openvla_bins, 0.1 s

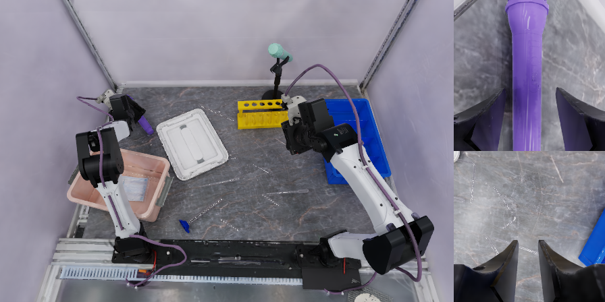R 202 -23 862, -23 -12 97, 92 -36 17, 23. L -391 -161 1170, -25 -41 88, 70 -70 -12, 53. Camera 967, -4 -50 -87

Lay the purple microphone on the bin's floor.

128 128 129 127 128 128 71 128 129 129 128 128 128 156
